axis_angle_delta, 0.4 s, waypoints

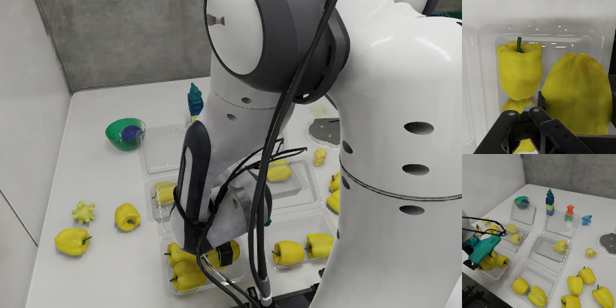R 344 119 128, 0 0 -100, -100 1 0, 66. Camera -112 214 860, 73 -19 -66, -26 -97 0

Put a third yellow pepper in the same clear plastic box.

position: 0.4 -0.6 -3.0; rotation: -0.07 0.19 0.98 1.0; gripper: 3.5
